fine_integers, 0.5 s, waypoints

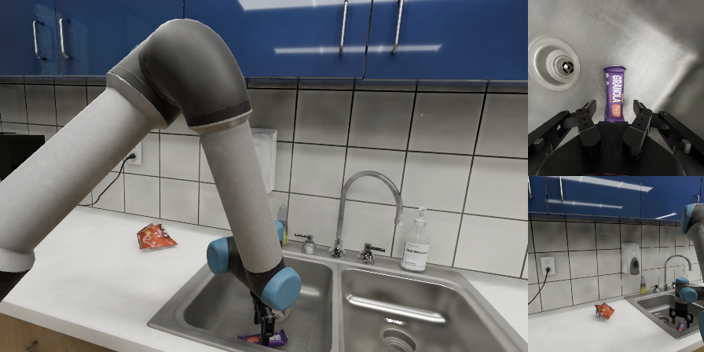R 505 -206 -86, -1 1 -100, -87 -49 0, 70. Camera -92 -344 435, 95 25 -16, 26 -96 6
50527,-20639,-8645,-27080,15900,140,7017

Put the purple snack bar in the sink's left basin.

50720,-20587,4755,-27044,15997,158,7007
